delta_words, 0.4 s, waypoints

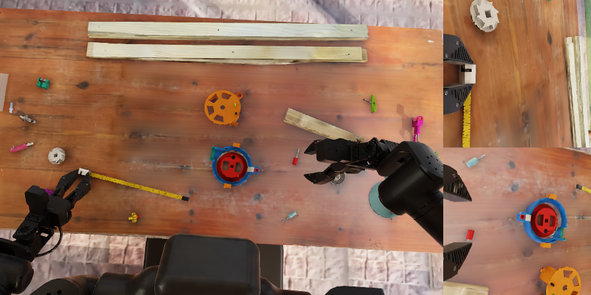R 244 997 183, -42 91 3, 7 0 100, 59. L -428 1103 164, 21 64 74, 96 0 -27, 28. Camera 1122, 0 97 23, 100 0 0

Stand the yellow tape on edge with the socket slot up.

R right 0 open 1 L right 2 up 11 away 7 tipnear 20 tipleft 6 close 28
